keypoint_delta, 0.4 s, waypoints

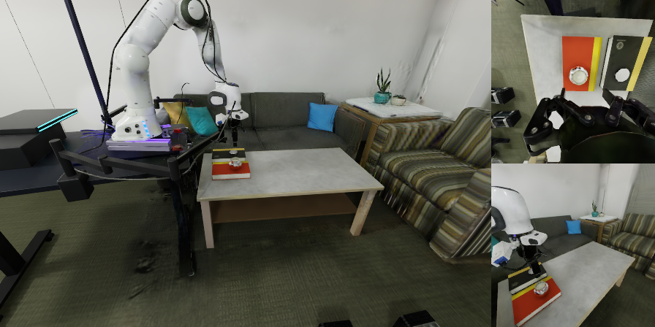R -66 529 1167, 0 100 0, -10 0 100, 89. Camera 744, 0 50 87, 100 0 0

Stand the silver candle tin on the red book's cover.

done
